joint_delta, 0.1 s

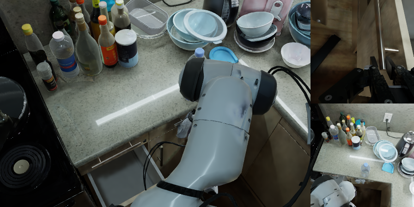R joints -16 72 2 -121 78 142 -44, 260 37 -193, -12 68 -72, 82 47 31, 20. Camera -118 73 1030, 55 0 -83, 1 -100 0

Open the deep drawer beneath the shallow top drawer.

R502503492498488496509499
